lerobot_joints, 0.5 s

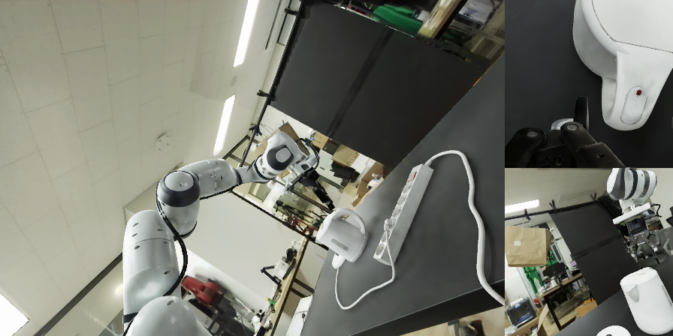R joints 9 42 -6 -80 28 111 47, 679 149 183, -17 37 -91, 83 55 6, 62. Camera -46 -571 345, 68 71 17, 46 -23 -86
{"j1.pos": 9.2, "j2.pos": 42.0, "j3.pos": -5.5, "j4.pos": -80.3, "j5.pos": 28.3, "j6.pos": 111.5, "j7.pos": 47.3, "grip.pos": 70}

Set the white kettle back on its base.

{"j1.pos": 7.1, "j2.pos": 45.9, "j3.pos": -5.3, "j4.pos": -75.1, "j5.pos": 32.0, "j6.pos": 107.8, "j7.pos": 55.0, "grip.pos": 70}
